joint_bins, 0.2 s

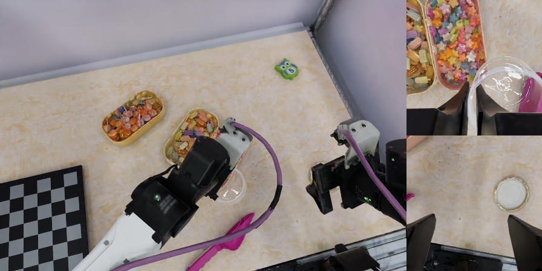R joints 0 47 57 -61 -6 -8, 203 -292 199, 62 11 -78, 18 -98 0, 86. L joints -53 103 84 -27 1 0, 288 -73 148, 39 -57 -72, -81 -59 2, 7. Camera 152 0 740, 36 -10 -93, -24 -97 1

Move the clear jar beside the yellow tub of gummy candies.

128 128 128 128 128 128 255 137 113 110 130 129 128 0
